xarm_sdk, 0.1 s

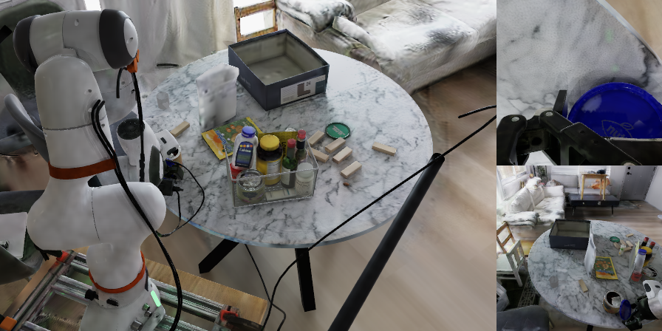R 393 128 13, 34 8 -94, -22 98 1, 85. Camera -408 -471 1058, 65 25 -71, 36 -93 -1
arm.set_servo_cartesian([392.9, 128.3, 12.9, 179.6, 20.7, -167.5])
arm.set_gripper_position(850)

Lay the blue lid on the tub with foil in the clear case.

arm.set_gripper_position(826)
